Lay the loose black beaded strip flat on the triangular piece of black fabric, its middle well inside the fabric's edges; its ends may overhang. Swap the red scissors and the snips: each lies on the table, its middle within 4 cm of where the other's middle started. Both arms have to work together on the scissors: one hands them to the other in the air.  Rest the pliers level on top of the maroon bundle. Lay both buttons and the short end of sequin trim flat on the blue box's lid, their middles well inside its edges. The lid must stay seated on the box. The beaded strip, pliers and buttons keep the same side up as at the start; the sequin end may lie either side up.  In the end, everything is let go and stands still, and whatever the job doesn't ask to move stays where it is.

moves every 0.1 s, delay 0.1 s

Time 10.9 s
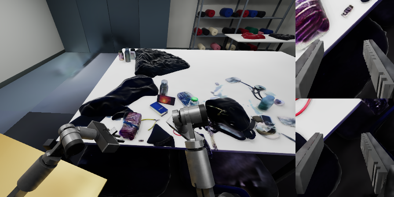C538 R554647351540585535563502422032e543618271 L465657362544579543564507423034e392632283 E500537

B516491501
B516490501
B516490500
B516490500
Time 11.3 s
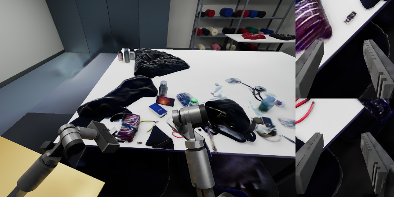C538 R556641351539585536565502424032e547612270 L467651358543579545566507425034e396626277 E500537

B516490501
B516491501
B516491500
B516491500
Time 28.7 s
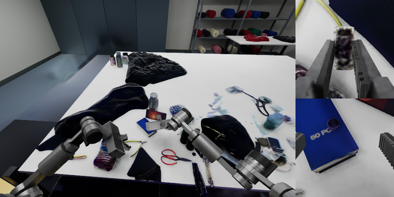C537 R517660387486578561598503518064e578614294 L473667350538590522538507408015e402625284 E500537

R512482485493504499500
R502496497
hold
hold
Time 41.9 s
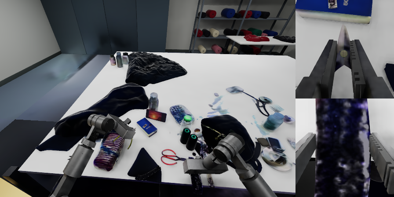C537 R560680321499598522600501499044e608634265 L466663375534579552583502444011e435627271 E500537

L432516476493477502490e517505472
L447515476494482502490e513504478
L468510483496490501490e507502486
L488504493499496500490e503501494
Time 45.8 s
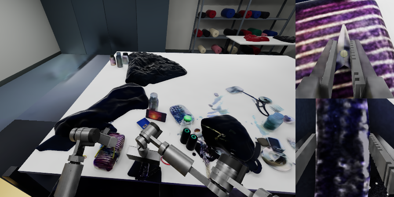C537 R497690338504598522598500479056e553610286 L446672368520583552593500464024e437631262 E500537

R500500500500500500510 L500500500500500500517
hold
hold
hold
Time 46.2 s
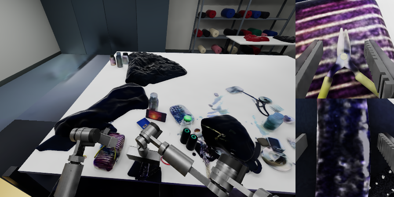C537 R497690338504598521598500479061e553611286 L446672368520583552593500464035e436631262 E500537

hold
R499492499 L499492497
R499484499 L499484495
R515475502499508501474e509505501 L485475493499508501505
R530468505499516502474e517508504 L472468491499516501505
R535467506499518502484 L468465491499517501500
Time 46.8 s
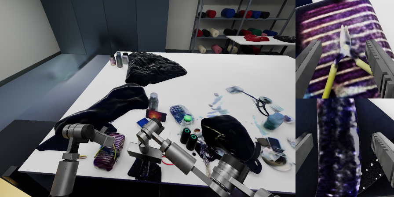C537 R504678339505598520594502465039e557611287 L439661364527584547586501449039e429630269 E500537

R534467505498518502494 L468465491499517502500
R534467506498518502500 L468464491499518502500
R533466506499517502500 L467464491499518502500
R519481504500510501500 L481479496500509501500
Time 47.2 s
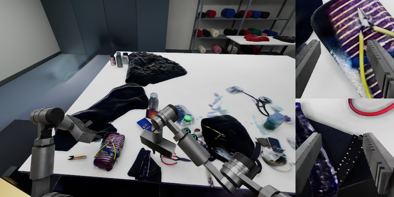C537 R517665341507598516582504443035e564612291 L426647360535586538571502430039e417627279 E500537

R505496502 L495495500
hold
hold
hold
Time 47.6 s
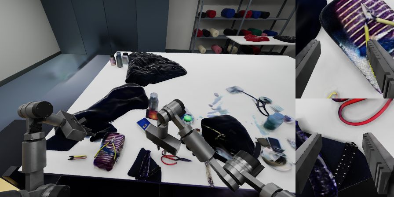C537 R519664342507598517581504441035e566612291 L425646360535586538571502429039e414626282 E500537

hold
R501501501500503501500e500501499
R507505506499513504500e501504496
R515511512498525507500e503508492
R525519514498535508500e505512489
R534526513497541508500e506514487
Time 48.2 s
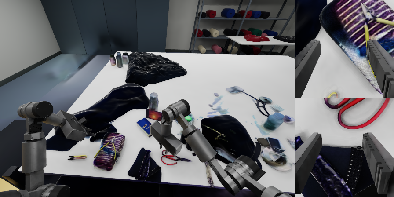C537 R524668346503599513555510417035e566615289 L425646360535586538571502429039e414626282 E500537

R542532509495543506500e506514486
R547535503494541504500e507512487
R545534497494536502500e507512488
R537529494495528501500e505509490
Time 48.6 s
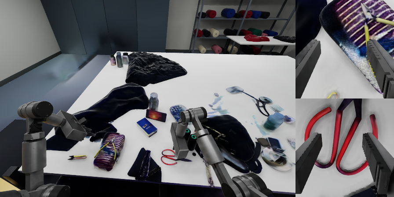C537 R545684349501600504490504401035e569620283 L425646360535586538571502429039e414626282 E500537

R523518495497517500500e503505494
R508507498499506500500e501501498
hold
hold
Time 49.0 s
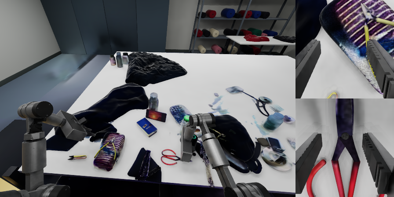C537 R550687348501600502480502402035e570622281 L425646360535586538571502429039e413626282 E500537

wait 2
L500502501500503501500e496500501
L498511502500509503500e487500501
L494521503500516505500e475501501
L489531501499521506500e463500500
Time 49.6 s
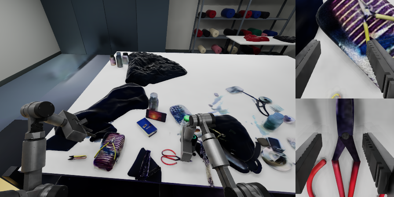C537 R550687348501600502480502402035e570622281 L424653361537588531556505417039e405625282 E500537

L482539498498524506500e455497499
L474545493497525504500e450494498
L466546487496523502500e448491496
L458543484496519500500e448487494
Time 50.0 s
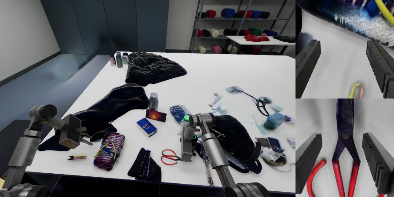C537 R550687348501600502480502402035e570622281 L412673357541590512522503402039e385622281 E500537

L453537482497514499500e451484493
L451530483498510498500e456484492
L455523485498506498500e464483494
L464514489499503499500e474487494
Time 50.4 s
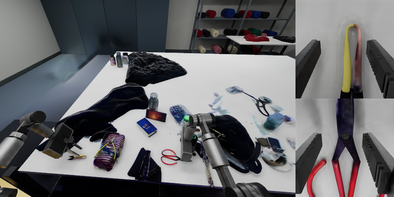C537 R550687348501600502480502402035e570622281 L393685349545589502508499400039e369617279 E500537

L477508493e485492496
L492503498e494497498
hold
hold
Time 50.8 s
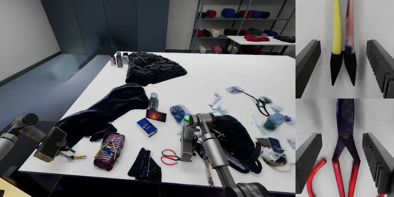C537 R550687348501600502480502402035e570622281 L389686348545589502507499400039e365615278 E500537

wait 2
R499504499 L502503500
R498509498499499500500 L504508501
R498510498 L504509501
R499509499500499499500 L504509501
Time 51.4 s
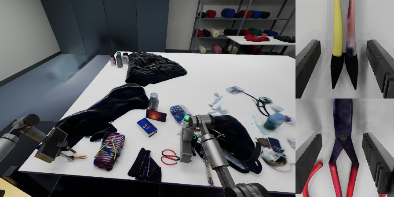C537 R549690347501600501481501402035e570622281 L390688349545589503507499400039e366615278 E500537

R500507499 L503508500
R500506500 L502506500
R500503500 L501503500
hold
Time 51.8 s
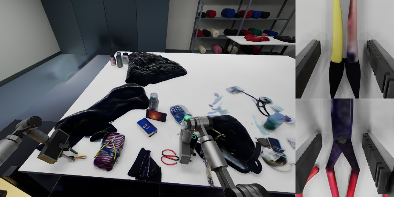C537 R549693347502600501481501402035e570623281 L391691349545589502507499400039e367616278 E500537

R500500500500500500465 L500500500501500499467
R500500500500500500465 L500500500500500499467
R500500500500500500476 L500500500500500500478
R500500500500500500483 L500499501500500500491
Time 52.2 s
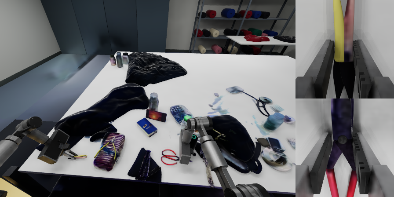C537 R549693347502600501481501402018e570623281 L391692349545589503507500400014e367616278 E500537

R500500500500500500483 L500500500500500500494
R500500500500500500483 L500500500500500500494
L500500500500500500494
R500492500 L500491500
R500484500 L500484499
R514478495500494500490 L500478500
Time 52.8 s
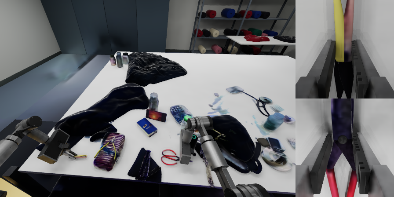C537 R549688346501600501484501401018e572624280 L391687349545589503507500400014e366615278 E500537

R528475489500488500490 L500474500
R533474488500487500490 L499473500
R532475487500487500490 L499473500
R532475487500487500490 L500473501
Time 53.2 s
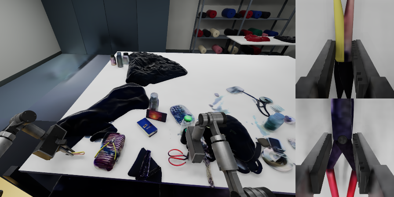C537 R561678342501600501502501400018e578626279 L391678348545589503507499400014e364614278 E500537

R532474487500487500490 L500473501
R533474487500487500490 L500472500
R533475487500487500490 L499472500
R533475488500487500490 L499473500
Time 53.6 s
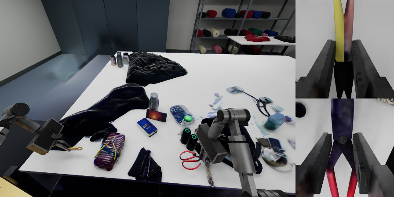C537 R575667335501600501523501403018e588627280 L391666349545589502507499400014e362611279 E500537

R533474488500487500490 L500473500
R519485493500494500490 L500484501
R504497499 L500496501
hold
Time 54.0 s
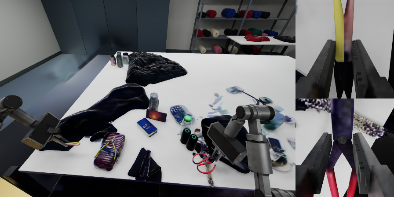C537 R584661331501600501533500406018e596627280 L392658350545589503507500400014e361608281 E500537

hold
hold
L505502501499499500490e502501501
L519506504498497500490e509504505
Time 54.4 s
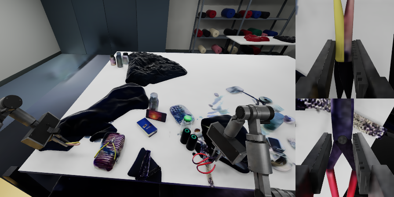C537 R583661332501600501533500406018e596627281 L392658349545589503508499400014e362609282 E500537

L536511508496496500490e519507510
L554514511494495500490e528509515
L569514513495493500490e535510518
L579511512496493500490e540510517
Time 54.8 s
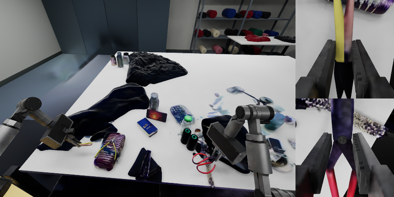C537 R583661332501600501533500406018e596627280 L414665353545589499517490402014e373612287 E500537

L585506510496493500490e543506519
L589500508497494500490e545503518
L587495505499495499490e545501516
L580489503501495499490e542500512
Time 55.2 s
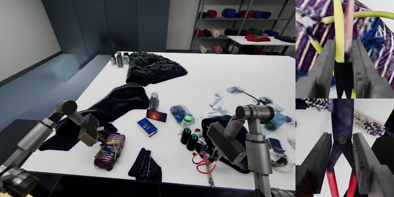C537 R584661332501600501533500406018e596627280 L455665356545589501528486405014e392614294 E500537

L569487500501495499490e536498509
L552488499501497498490e527497507
L531492499e516498504
L511497500e506499502
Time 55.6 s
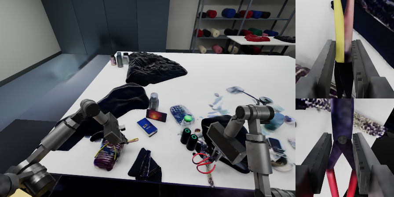C537 R584661332501600501533500406018e596627280 L474661356547588503531487406014e402614297 E500537

L502499500
hold
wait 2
L505503501e503501499
L520511501500498499490e511502499
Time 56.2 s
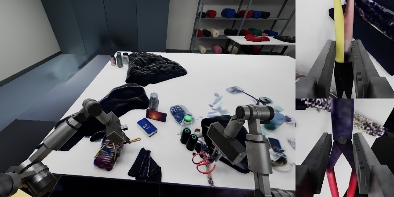C537 R583661332501600501533500406018e596627280 L476662357546589504533487406014e406614297 E500537

L539521501501497498490e520504497
L554528500502498497490e530504496
L565532496503498497490e536504494
L572531493504499497490e540502492
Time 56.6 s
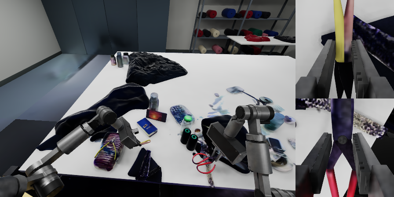C537 R583661332501600501533500406018e596627280 L501674356549586509536490407014e418615295 E500537

L574527489505500496490e542500491
L573521486507501495490e539499489
L567515485508502495490e536497489
L557508485507503496490e531496490
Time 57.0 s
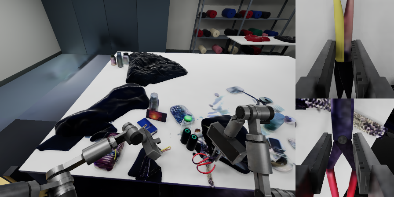C537 R583661332501600501533500406018e596627280 L527683352555582516534496406014e431615291 E500537

L543503487505503496490e524496492
L526501492503501497490e513498495
L510500497e505499498
hold
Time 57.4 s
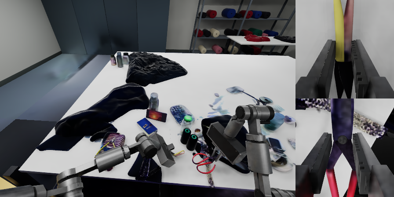C537 R583661332501600501533500406018e596627280 L540684348558579519532500405014e439613289 E500537

hold
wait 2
L501504500
L502508500501501501490
L502508500
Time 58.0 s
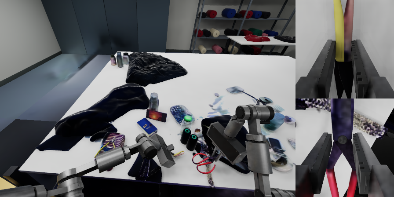C537 R583661332501600501533500406018e596627280 L540686348558579519532500405014e440613289 E500537

L503507501
L502506501e509500494
L502504501e507501494
L501502500500500500521
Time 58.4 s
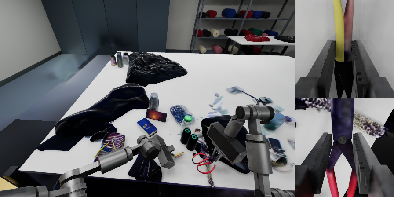C537 R583661332501600501533500406018e596627280 L541689349557579520531501405014e443612288 E500537

L501500499500500500521
L500500500500500500514
hold
hold
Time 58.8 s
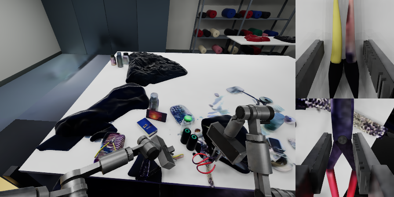C537 R583661332501600501533500406018e596627280 L540689348557580519531501405034e443613287 E500537

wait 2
L498492499
L495484498
L480478492
L466475487499502501500
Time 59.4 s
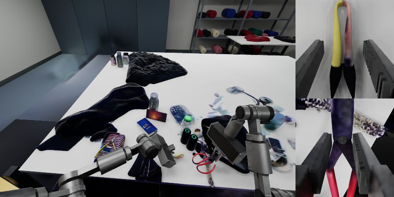C537 R584661331501600501533500406018e596627280 L536680346558579519530501405033e436617286 E500537

L462477485499503502500
L462476485e475518489
L463475485500502502500e479515488
L464474486499503502500
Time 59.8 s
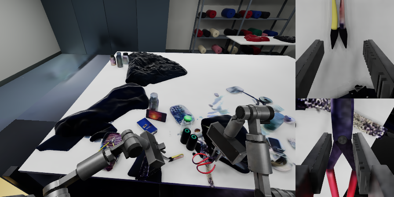C537 R583661332501600501533500406018e596627280 L522670340557580517527501404033e425624284 E500537

L464475486
L464475486500502501500
L463474485500502502500
L463473486499502502500
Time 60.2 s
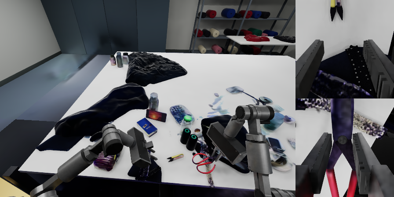C537 R583661332501600501533500406018e596627280 L506658334556582515524501403033e416626283 E500537

L480486493
L496498499e500502497
Le503502496
hold
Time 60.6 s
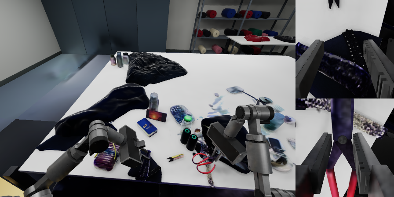C537 R583661332501600501533500406018e595626281 L501655332556582513523500403033e412626283 E500537

R492501503e495499502
R469503509499502502490e480496506
R442505514498504503490e462491510
R421504515499505502490e449486511
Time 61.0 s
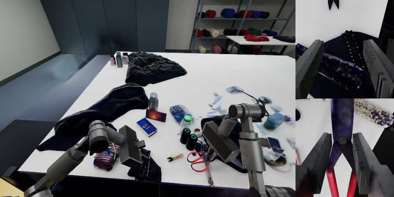C537 R566663336498600499528499404018e584623283 L501655332556582513523500403033e412626283 E500537

R409502512500504501490e442481509
R407499506500503500490e442477505
R416496500501502498490e448477502
R435495496502500498490e459480498
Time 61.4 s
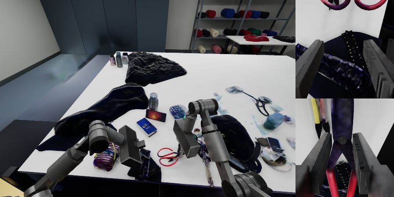C537 R529662338500600500523500403018e564616285 L501655332556582513523500403033e412626283 E500537

R461496496502500499490e475488497
R485497498e491495499
R497499500
hold
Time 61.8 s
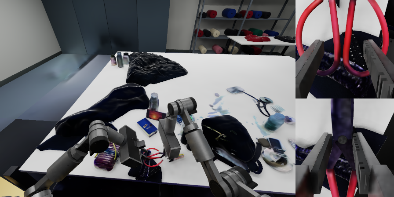C537 R522662338500600501523501403018e557613285 L501655332556582513523500403033e412626283 E500537

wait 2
L502502501
L504504502
L504505501
L504505501
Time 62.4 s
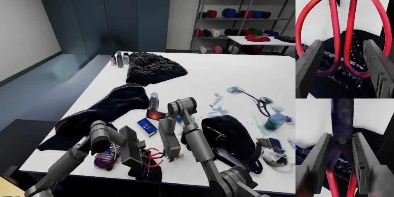C537 R522662338500600501523501403018e557613285 L501656333555583513523500403033e413626283 E500537

L502503501
L502502501
L503503501
L503503501
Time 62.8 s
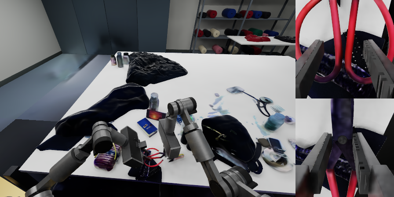C537 R522662338500600501523501403018e557613285 L503658333555583513523500403033e413627283 E500537

L503503501
L503503501
L503503500
L502502500
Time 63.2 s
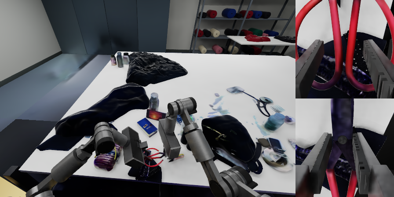C537 R522662338500600501523501403018e557613285 L504659333555583513523500403033e414627282 E500537

L502502501
L502503501
L502503500e504503495
L502503500e504503494
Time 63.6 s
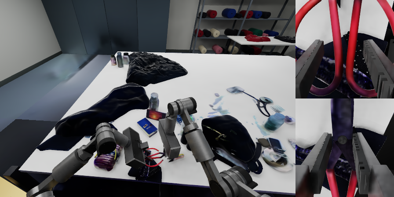C537 R522662338500600501523501403018e557613285 L505660334555582513523500403033e415627282 E500537

L503503500
L502503500
L501502500500499499466
L500500501500499499466
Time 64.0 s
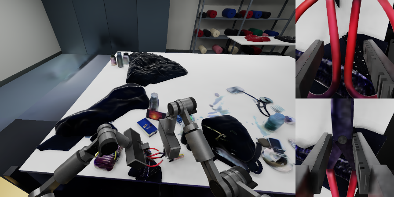C537 R522662338500600501523501403018e557613285 L505662334555582513523500403023e416627281 E500537

L500500500500500500477
L500500500500500500480
L500500500500500500480
L500500500500500500480
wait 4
R500500500500500500519
R500500500500500500519
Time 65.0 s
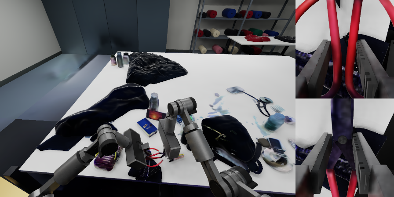C537 R522662338500600501523501403029e557613285 L505662334555582514523500403021e416628280 E500537

R500500500500499500513
hold
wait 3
R500490500
R500480500
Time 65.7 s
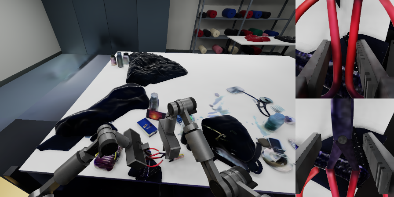C537 R522660338500600501523501403036e558614284 L505662334555582514523500403021e416628280 E500537

R514474491508500502500
R528471481515500504500
R533474476516501504500
R533473478517500504500
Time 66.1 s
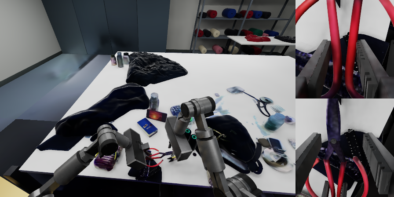C537 R531647332495598520522521405036e562620280 L505662334555582514523500403021e416628281 E500537

R519486487510500502500
R505499497
hold
hold
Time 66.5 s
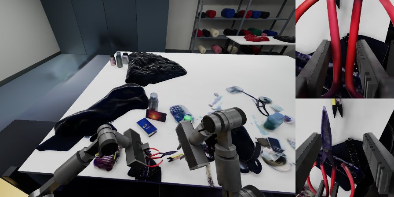C537 R536644329494596528522529407036e567625276 L505662334555582514523500403021e415628280 E500537

hold
L493502502499498500490e495501498
L472506507496491499490e482506493
L444510512493483498490e464510486
L420511515491477498490e449510480
